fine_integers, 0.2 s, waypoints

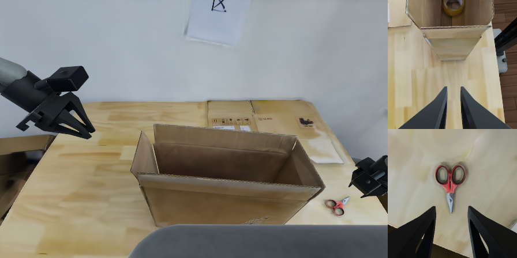R 339 -457 115, -7 13 -99, 90 44 0, 36. L 331 276 381, -5 -57 -82, -100 9 0, 14. Base. Camera 66 62 671, 69 -1 -72, 0 -100 1
33881,-45737,11542,-15869,-25598,-1151,3581,33147,27588,38125,17816,-19441,5567,1415,0,0,0

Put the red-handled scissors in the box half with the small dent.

33935,-45743,11162,-15856,-25608,-1176,3541,33146,27588,38118,17820,-19445,5553,1464,2,-1,5
